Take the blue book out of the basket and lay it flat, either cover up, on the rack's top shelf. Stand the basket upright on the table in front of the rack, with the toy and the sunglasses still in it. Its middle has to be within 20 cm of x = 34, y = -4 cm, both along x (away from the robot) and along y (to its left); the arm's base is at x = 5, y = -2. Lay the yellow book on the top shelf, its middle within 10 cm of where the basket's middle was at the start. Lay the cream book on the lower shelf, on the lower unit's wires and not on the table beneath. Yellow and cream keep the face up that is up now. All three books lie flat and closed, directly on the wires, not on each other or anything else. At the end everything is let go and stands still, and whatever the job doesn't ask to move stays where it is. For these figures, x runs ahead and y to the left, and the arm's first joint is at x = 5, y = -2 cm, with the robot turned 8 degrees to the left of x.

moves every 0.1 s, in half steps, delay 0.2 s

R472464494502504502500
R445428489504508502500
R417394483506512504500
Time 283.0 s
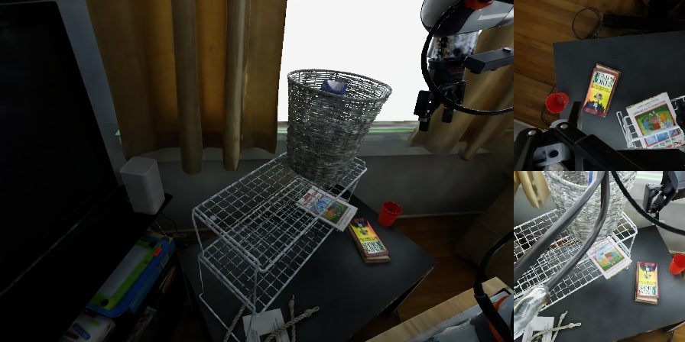C537 R622571398519597482411510455088e612469295

R400368477507516507500
R396362475507518507500
R398364473507520507500
R400376477507520507500
R399390485505518506500
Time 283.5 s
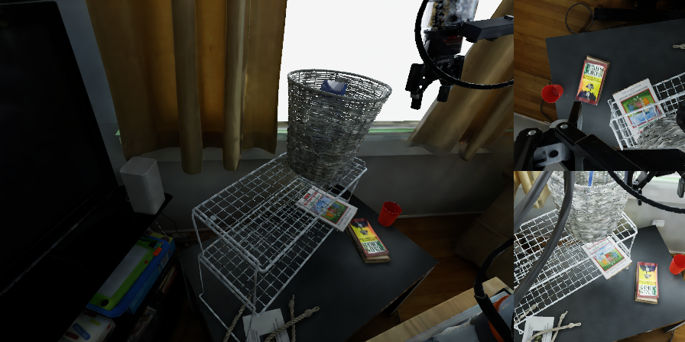C537 R608554396517598486409510460088e612469289

R402410494506518504500
R403428502504516504500
R419448505502514502500
R419460513502514502500
R414470521500514500500
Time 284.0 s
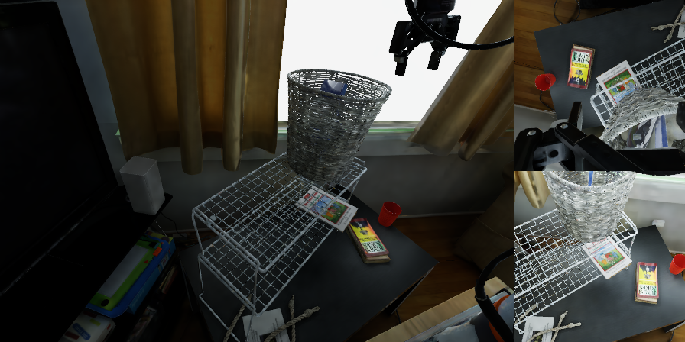C537 R590537395513599491406509468088e611469286

R420476521500512500500
R415484529500512500500
R411490533500512500500
R415494535500512500500
R410502541502510500500
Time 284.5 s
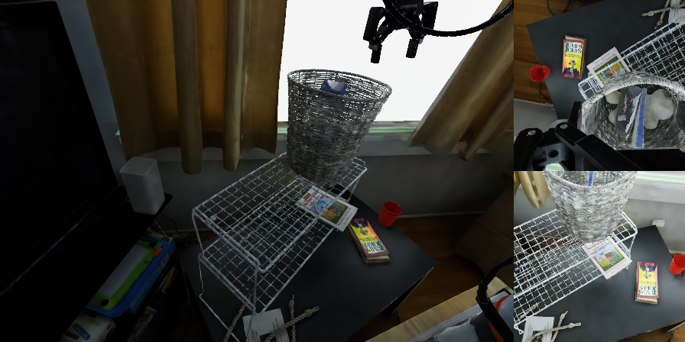C537 R577533398513599494404511473088e608469290

R408508544502510500500
R405510550504510498500
R428506542504510500500
R430508546504510498500
R428508550506510499500
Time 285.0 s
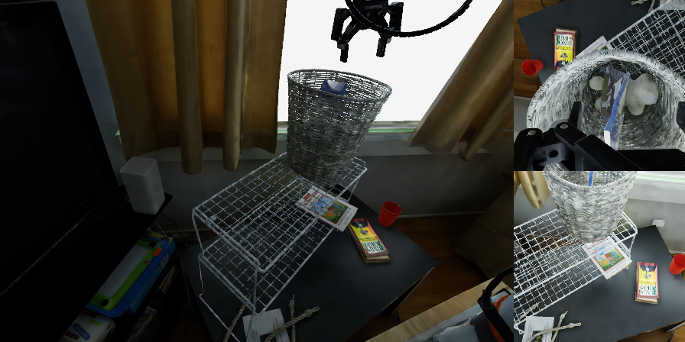C537 R560535404514599495403512477088e603470300

R419510557508508497500
R434508549506506497500
R432510550506508497500
R429510554508508495500
R425510558508508495500
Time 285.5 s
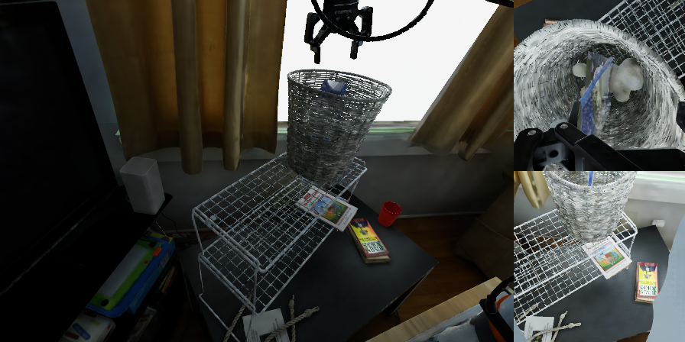C537 R548539410514599497403513480088e598473309

R436508551508508495500
R442506547506506497500
R450504542506506497500
R457500538506506497500
R461498535506506497500
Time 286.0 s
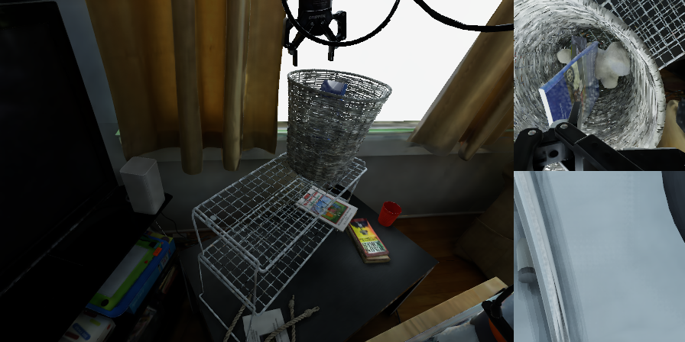C537 R538542416515599499403515482088e593476316

R467498529504506496500
R472496524504506496500
R478496520504506496500
R480496518502506496500
R481496516502506496500
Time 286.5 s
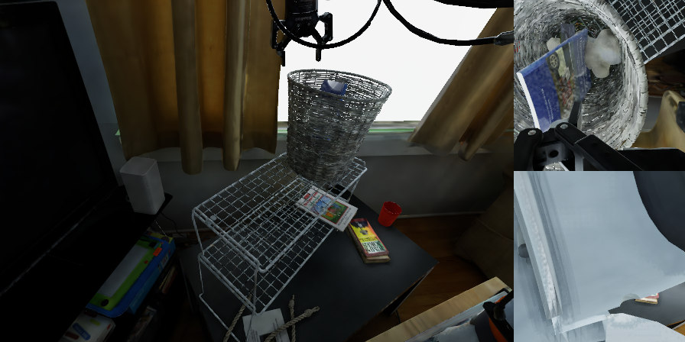C537 R531543420515599501402515484088e589479321

R481496516502504494500
R487494513502504494500
R493492507501504494500
R498490504500504496500
R502490502500504496500
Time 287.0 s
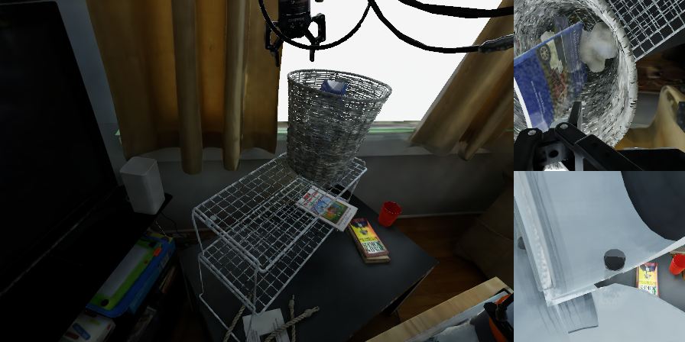C537 R528544422515599502402516485088e587481323

R502490502500504496500
R504490502500504496500
R502492502
R500496502
hold
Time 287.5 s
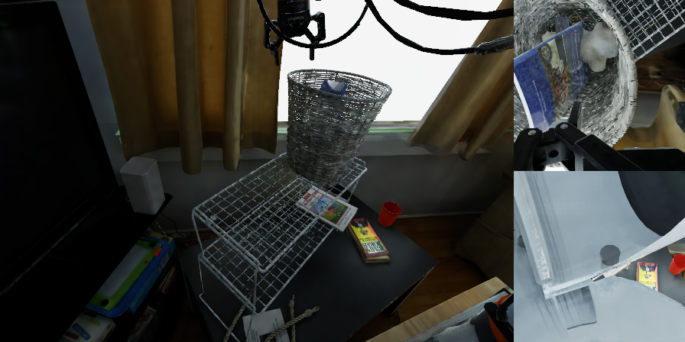C537 R528543423516599502402517486088e586482324

hold
hold
hold
hold
hold
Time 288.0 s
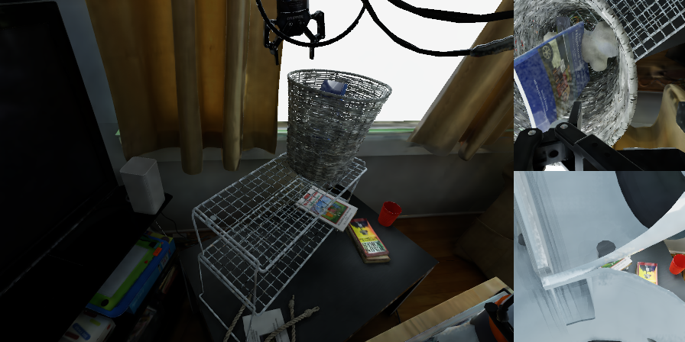C537 R528543423517598502402517487088e586482325

R500518498
R498538498
R496558498
R494570498
R494576499
R496576500
R498554500504500502460
R500532498504500502460
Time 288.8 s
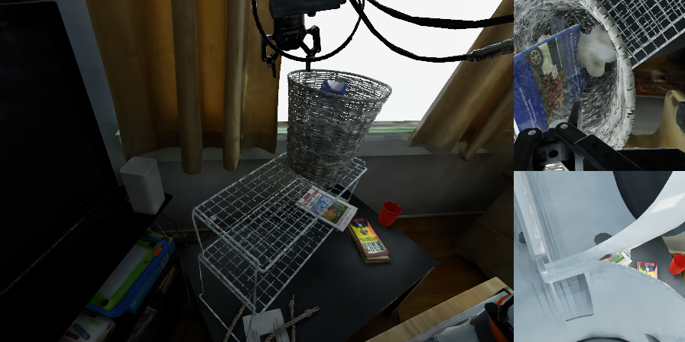C537 R527552423518598500403518487088e585483326

R502514500504500502460
R502506500506500502460
R502504500506500502460
R502504500506500502460
R504504496504500502460
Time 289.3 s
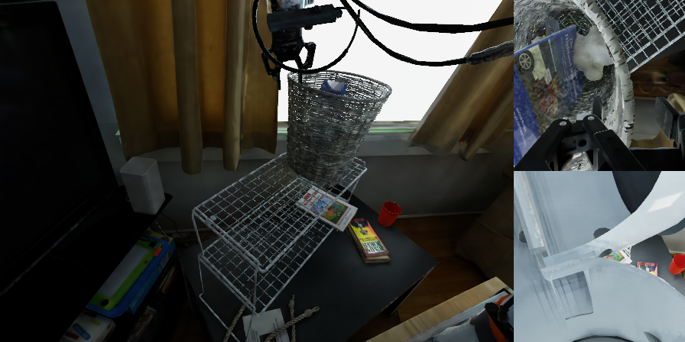C537 R527557423518598501403518487045e585483326

R504500494502500502466
R506498495502500502476
R502498496500500502486
R500500498500500502490
R500500500498500500490
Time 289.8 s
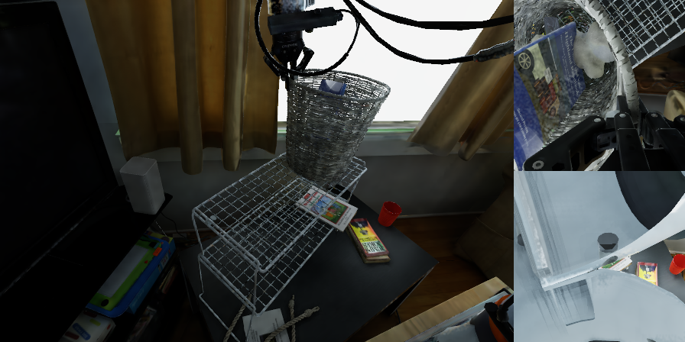C537 R527558423518598503402518487010e586482325

R500500500498500500490
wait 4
R500476500
R500452500
R500428500
R498408502
R498420502
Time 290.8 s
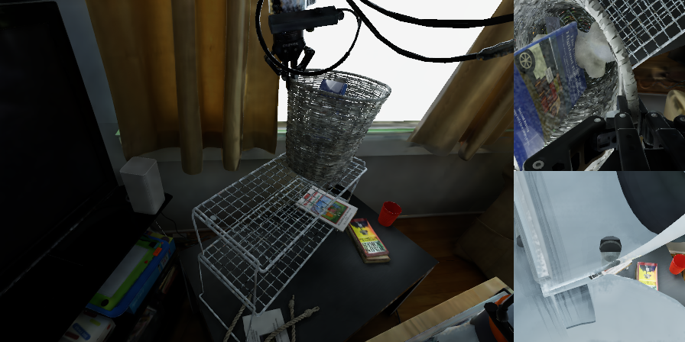C537 R527555422518598502402518487010e586482324

R498440504
R496462502
R496474500
R496478500
R496478500
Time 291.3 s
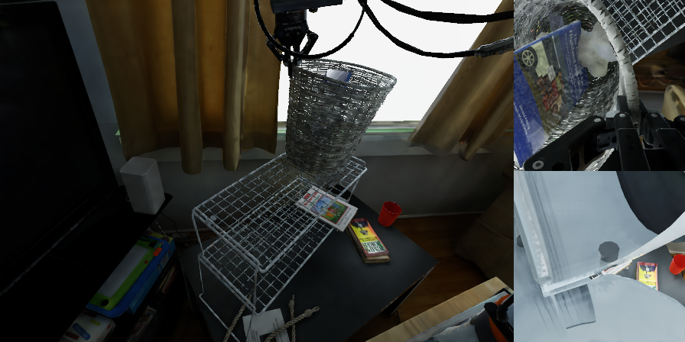C537 R527548422517598502402517489010e586482324

R496480502
R496486504
R496494504
R498500504
R500504504
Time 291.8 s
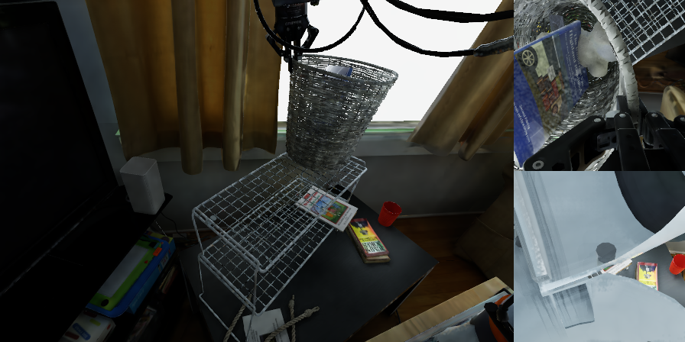C537 R527545422517598502402517487010e586482324

R502504502
hold
hold
R502498500
R504498500
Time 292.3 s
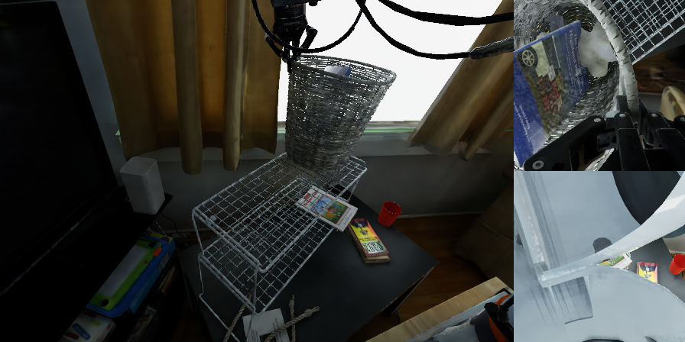C537 R527546422517598502402518487010e585482325

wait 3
R480498480502502500490
R455498460502504500490
R435496442502506500490
R422496429502508500490
R420496423500510500490
R424496425500512500490
R428496428500514500490
R428496430500514500490
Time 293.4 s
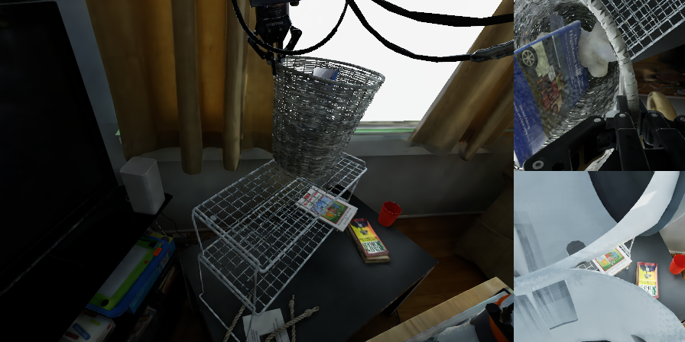C537 R513546412518598502402518487010e582482322

R427496432500512500490
R423498431500512500490
R421500433498512500490
R419504435498514500490
R419506437498514500490
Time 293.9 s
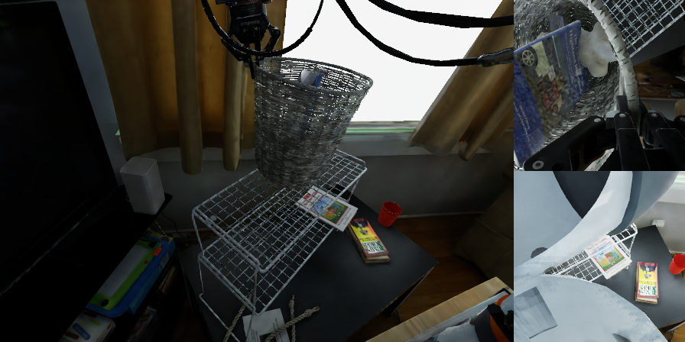C537 R500544399518598502402518491010e578483320

R417506439498514500490
R417504439498512500490
R417508437498512500490
R421510441498512500490
R430512448498512500490
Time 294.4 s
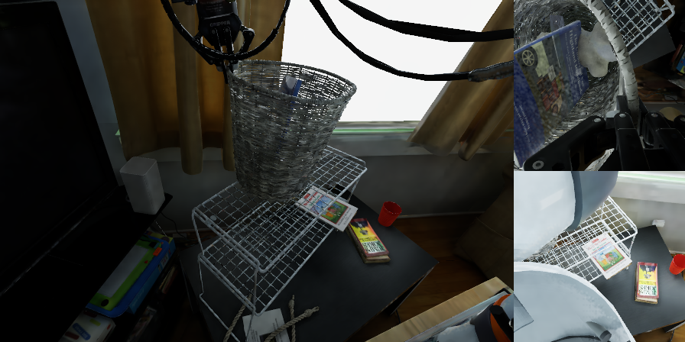C537 R486544387518598501402518495010e572486319

R447524463498512500490
R464532477498510500490
R477536486498508500490
R485536493500508500490
R486534495500508502490
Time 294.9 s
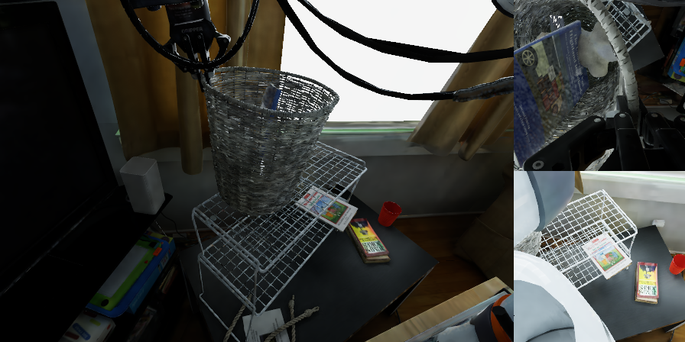C537 R477547380518598500402518498010e567489319

R486532495502506502490
R489532493502506502490
R491532493502506502490
R493532493502506502490
R495528494
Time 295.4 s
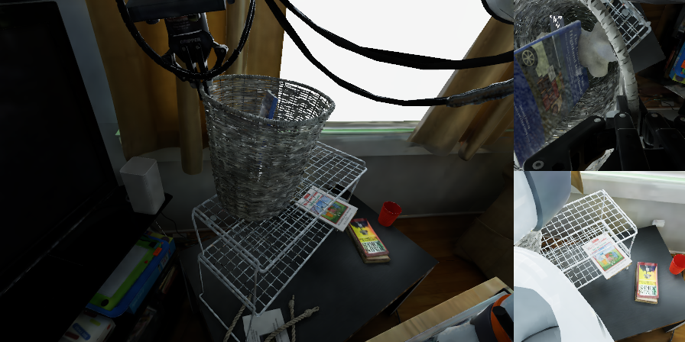C537 R477551380518598500402518498010e566490320

R495522494
R497516494
R497514494502506502490
R497512494502506502490
R497512494502506502490
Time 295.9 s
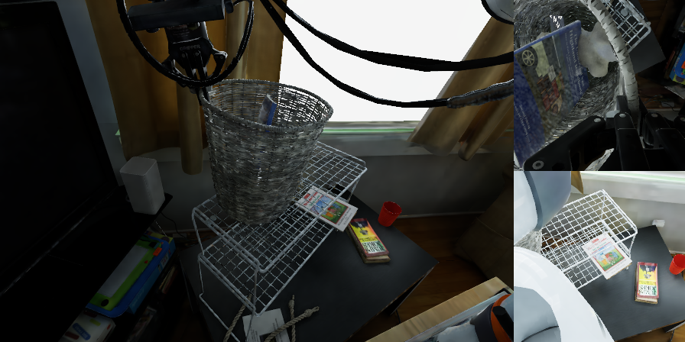C537 R476553380519598500402519498010e566490320

R499510494
R501508494
R500506496
R502506496
R502506498
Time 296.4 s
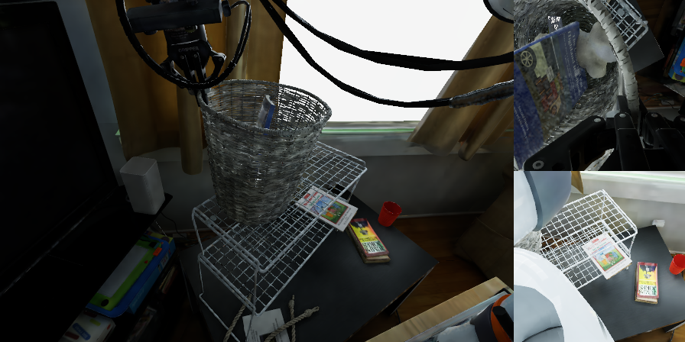C537 R475554379518598500402518501010e567489319

R502506500
R502506502
R500504502
R500504502
hold
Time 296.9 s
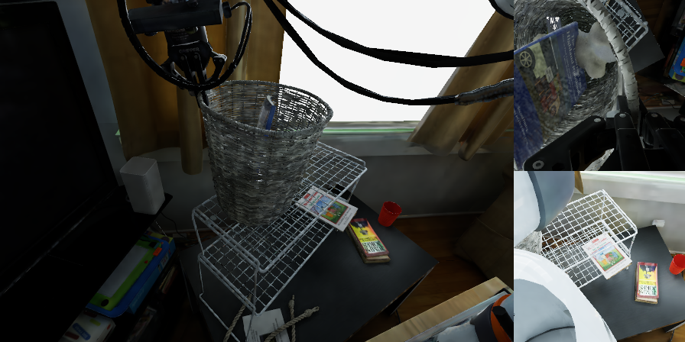C537 R476554379518598500402518501010e567489319

hold
hold
hold
R498500502500498500538
R498500502500498500538
R498500502500498500537
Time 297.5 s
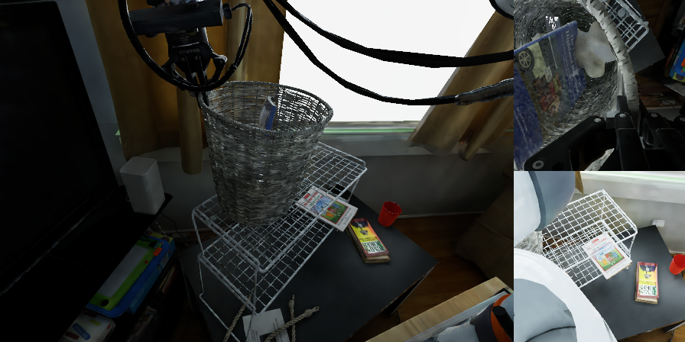C537 R476555379518598500402518501010e567489319

R498500502500498500528
R498500502500498500518
R498500502500498500509
hold
hold
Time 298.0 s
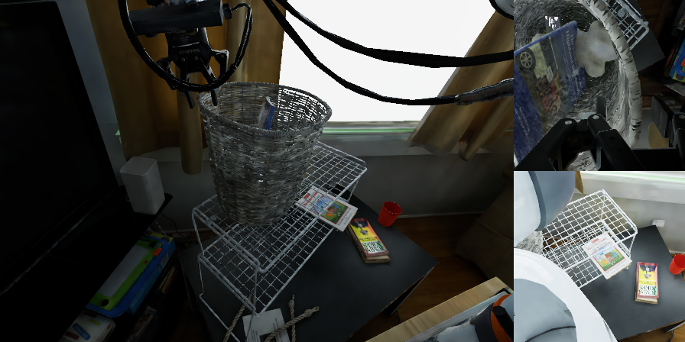C537 R476555379518598500402518501048e567489319

hold
hold
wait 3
R500454502
R502408502
R534396497496496502540
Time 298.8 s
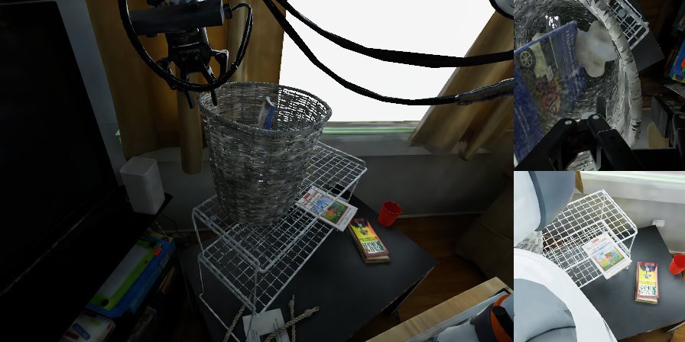C537 R476554379517598500402517500048e568488319

R563402493494492501540
R587438489492488501538
R606464483488488501528
R616486476486488503519
R597498472488492503509
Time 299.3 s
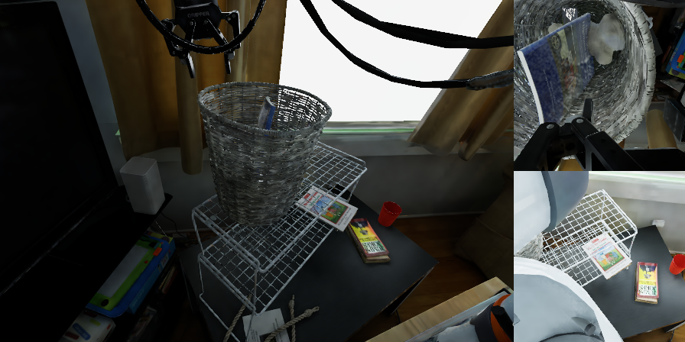C537 R482540382516599502401516496074e571486318

R595502472490490505500
R597504470492490505500
R607504471489488507500
R589502473491492507500
R593502474491492509500
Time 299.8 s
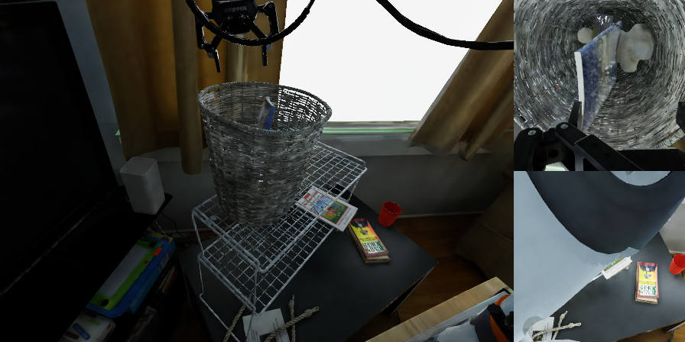C537 R498538381516599498402516487088e582478312

R595502474491492509500
R603502475491490509500
R584502477491492509500
R586502475491492509500
R589502473491492509500
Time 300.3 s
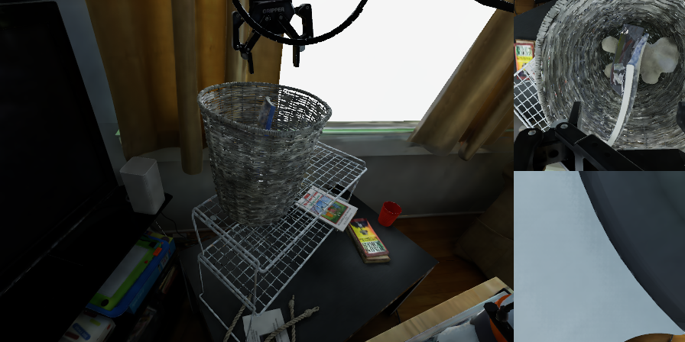C537 R514537380515599495403513479088e592473304

R597502474491490511500
R578502476493492511500
R580504479493492511500
R584506477493492511500
R594510478491490511500
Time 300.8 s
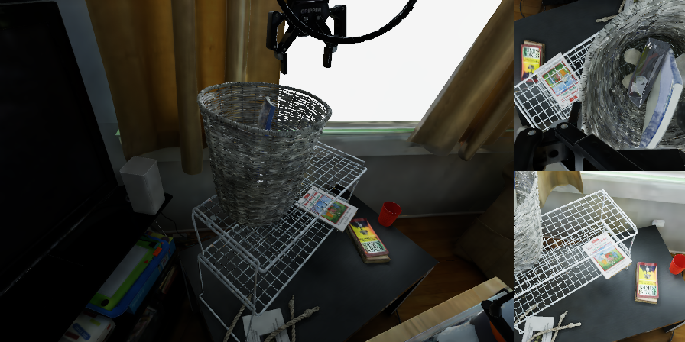C537 R529536379514599492405511471088e600470296

R572508480493494511500
R574514482493492513500
R574520484495492514500
R580524485495490514500
R585534489495492516500
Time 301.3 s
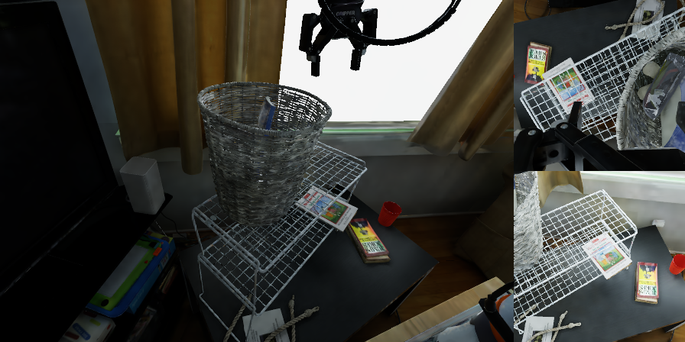C537 R543537379512599490407508464088e606469290

R587540491497490516500
R581544493497492516500
R577552494499492516500
R572560498501492516500
R568562500501492516500
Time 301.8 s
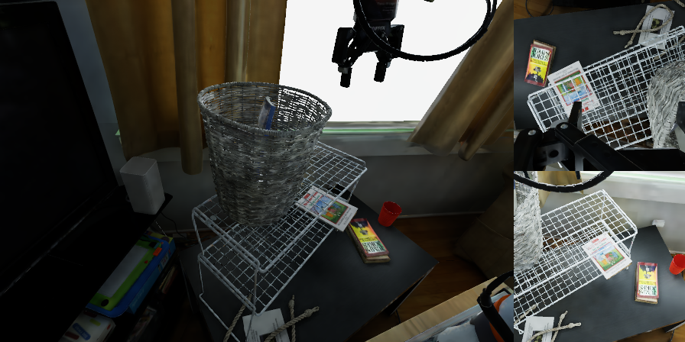C537 R560543380508599488410502457088e612469284

R564570501501494514500
R562574505503494514500
R559578509505494514500
R544558504503496512500
R544560504503496512500
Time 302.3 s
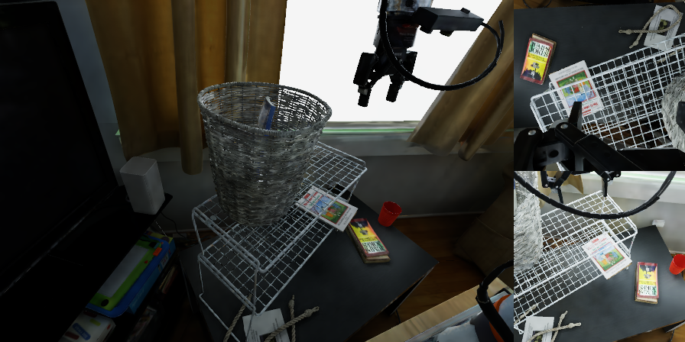C537 R572555384503599490413497451088e615469281

R544562506505496512500
R549572510505496514500
R542560506505498512500
R544564508503498512500
R541568512505498512500
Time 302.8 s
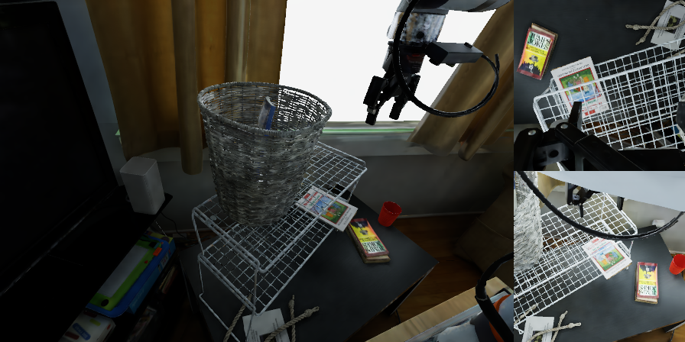C537 R581567387498600492415494448088e617469282

R547576518505496514500
R537564513503498512500
R539568513501498512500
R537572515503498514500
R541580519503498514500
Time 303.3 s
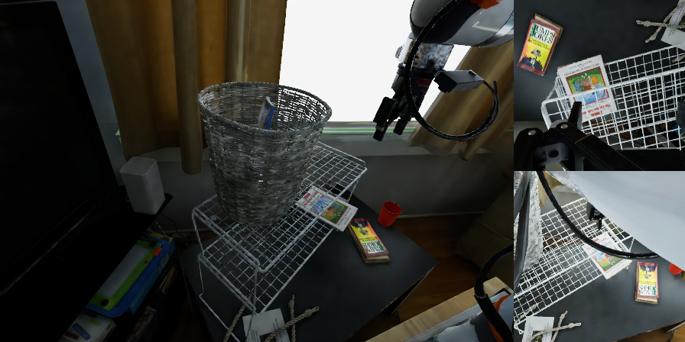C537 R588577390495600494418492444088e617469284

R535566515501500514500
R537568515501500512500
R539570519503500514500
R544578522505498514500
R537566515503500512500
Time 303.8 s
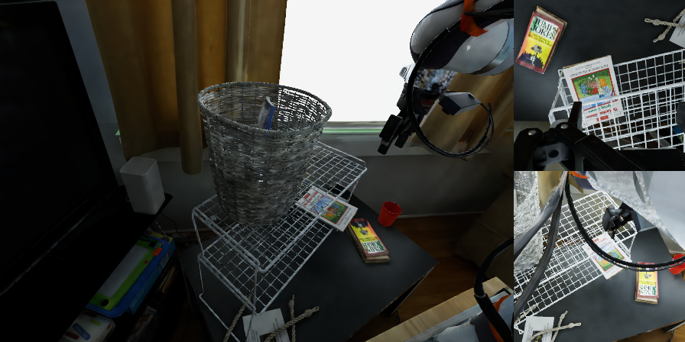C537 R596589393489599496421489440088e616469291

R541570517503500512500
R541572519503500512500
R546580524505498512500
R541566517503500510500
R544570520503500508500
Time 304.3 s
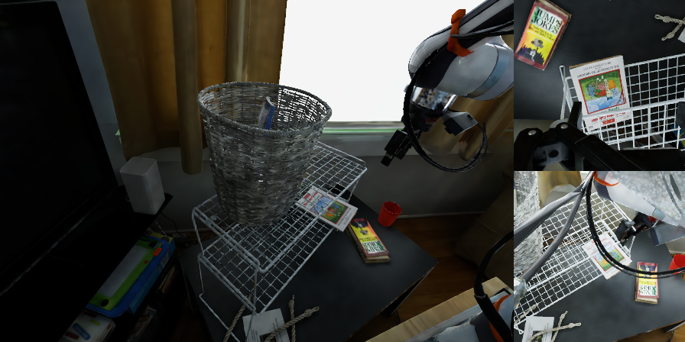C537 R603600397484599498423486437088e614470299

R546572524503500510500
R552578530505498510500
R546564528503500508500
R549568532503500506500
R547572536505498508500
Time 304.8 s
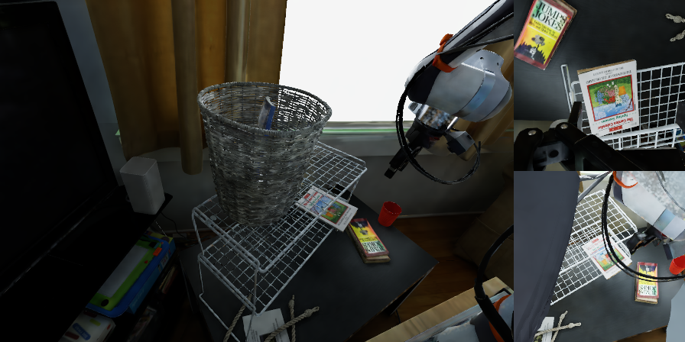C537 R610612399478598499427483434088e610472311

R551580540507498509500
R541566532505500506500
R541572534507498507500
R539576537509498509500
R540582544511496509500
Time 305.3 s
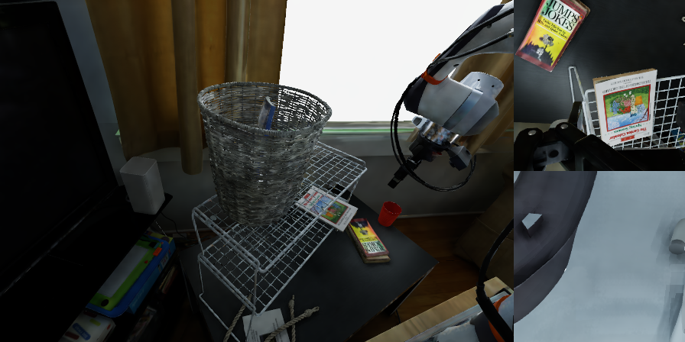C537 R617624403474597500430481431088e607478324

R537568535507498507500
R537572537509498507500
R533576541511498509500
R534584547513496511500
R531568539511498507500
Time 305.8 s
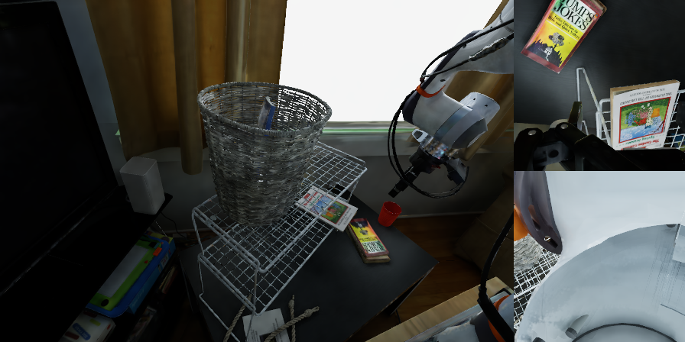C537 R623637408469595503436482426088e607487338

R531574541511498507500
R528576545515496509500
R528584551517494511500
R527568542513498509500
R527574542515498509500
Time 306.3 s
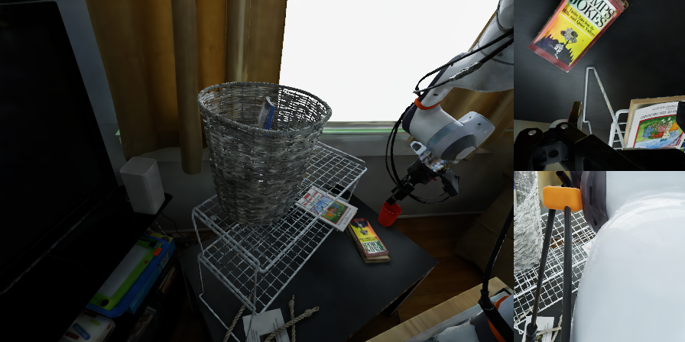C537 R628651413464593508441484420088e612497348

R522576546517496509500
R520584552519494512500
R520568544515496509500
R522574546517496509500
R520576550519496512500
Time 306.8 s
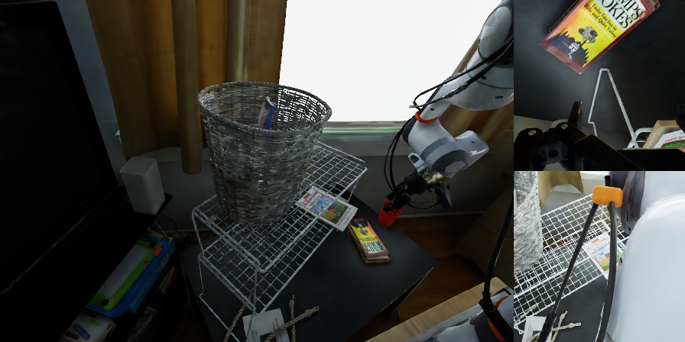C537 R631663418460591512447488416088e618507356

R520578554521494512500
R518568546517496511500
R517562542515498511500
R515552539515498511500
R511544539513500511500
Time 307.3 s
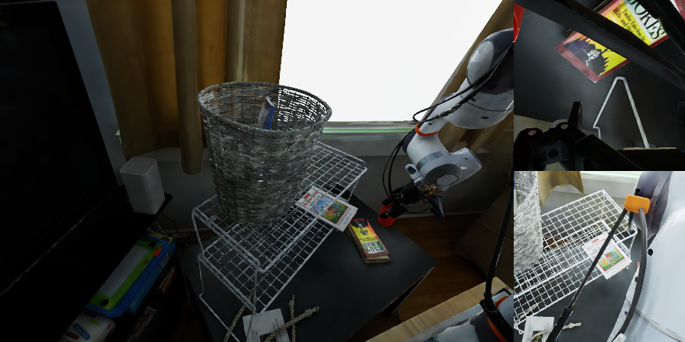C537 R634676424456588517453493412088e624520361

R511538537513500509500
R509532533511502509500
R508524529509502509500
R506520525509502509500
R506516523509502509500
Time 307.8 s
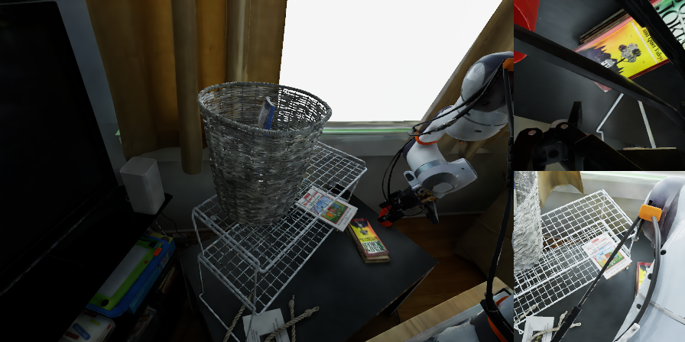C537 R635684427453586519457497410088e629529364

R506516521509504507500
R508516521507504507500
R506512519507504507500
R505506516505504506500e524514496
R503500512505506506500e522508496
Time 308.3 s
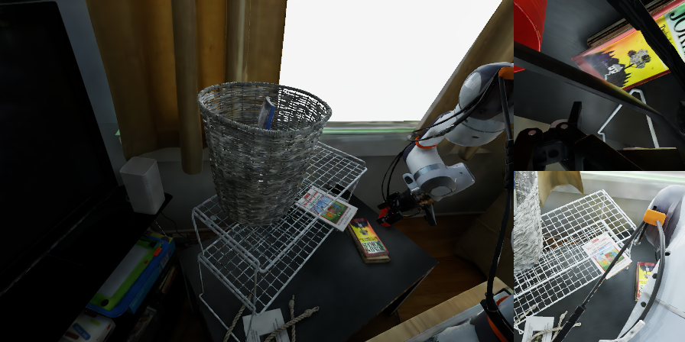C537 R636688429452585521459499409088e630534364

R505498510503506506500
R509498507504506504500
R507498507
R506498504
R502500504
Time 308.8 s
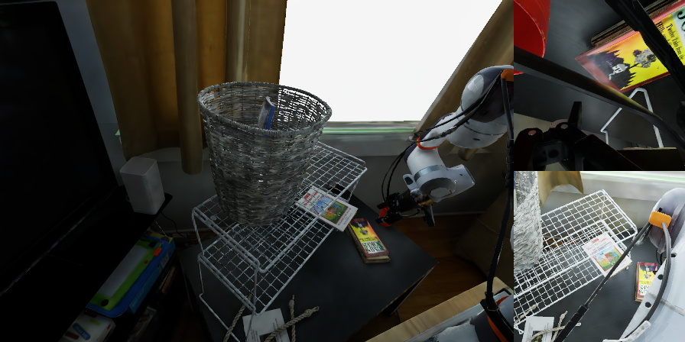C537 R636688431450584523458500409088e632535364

hold
hold
hold
hold
hold
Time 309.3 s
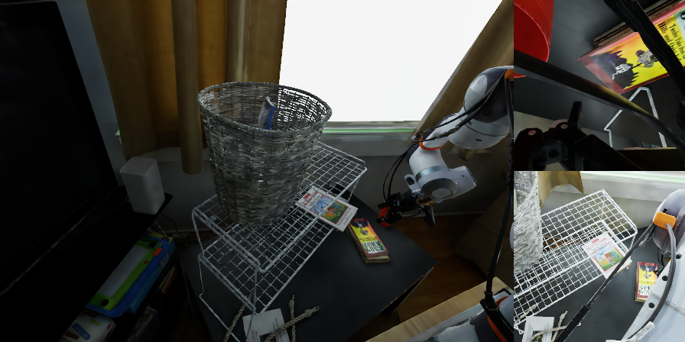C537 R637688431450583524456500410088e634535364

hold
hold
R478518504
R455538510
R439554515
R430568516
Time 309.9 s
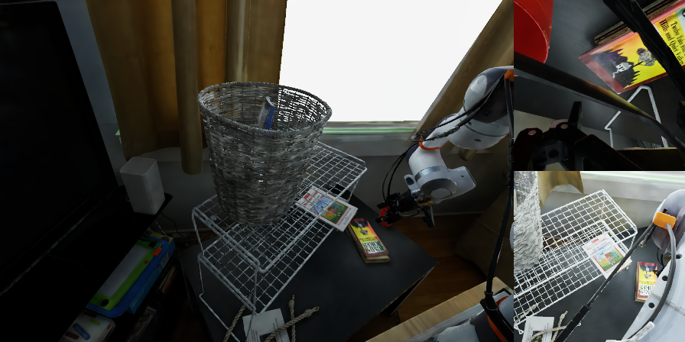C537 R635689432449582525456500410088e633536364

R430576518499500494500
R434576519499500494500
R438578517499500492500
R443580515499500492500
R451576514499502492500e482572504
